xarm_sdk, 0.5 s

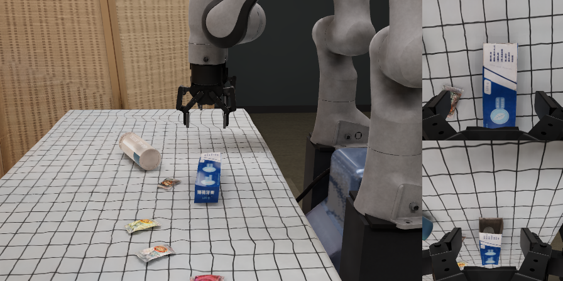R 383 -152 140, 0 62 -79, -100 1 0, 60. L 398 54 135, 1 0 -100, -100 3 -1, 85. Camera 374 1181 438, 1 -96 -29, -100 -1 0
right.set_servo_cartesian([383.0, -151.9, 139.8, 179.8, 38.0, -90.6])
right.set_gripper_position(601)
left.set_servo_cartesian([398.4, 53.7, 134.9, -179.5, 0.2, -91.7])
left.set_gripper_position(850)

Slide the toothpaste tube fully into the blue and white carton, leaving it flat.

right.set_servo_cartesian([383.4, -152.3, 139.7, 179.9, 37.9, -90.6])
right.set_gripper_position(596)
left.set_servo_cartesian([388.4, 58.0, 148.0, -179.9, -0.3, -92.4])
left.set_gripper_position(848)
